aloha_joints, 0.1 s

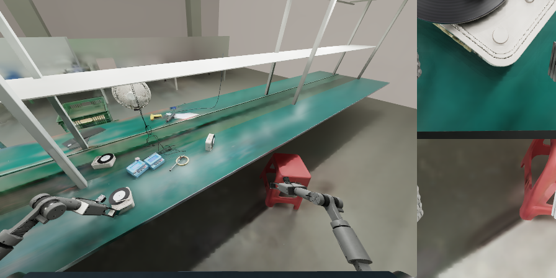R joints -99 96 111 -99 25 45 -13, 590 -432 25, 72 1 -70, 1 -100 0, 81. L joints 91 81 -85 -104 -25 72 -5, 414 497 48, 37 -12 -92, -31 -95 -1, 81. Torso joints 129. Base. Camera 54 2 781, 79 0 -61, 0 -100 0
[1.586, 1.408, -1.485, -1.815, -0.434, 1.263, -0.092, 1.00, -1.730, 1.679, 1.939, -1.720, 0.443, 0.792, -0.223, 1.00, 0.129, 0.000, 0.000, 0.000]

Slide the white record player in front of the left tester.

[1.539, 1.421, -1.458, -1.717, -0.424, 1.261, -0.085, 1.00, -1.730, 1.679, 1.939, -1.720, 0.443, 0.792, -0.223, 1.00, 0.129, 0.000, 0.000, 0.000]
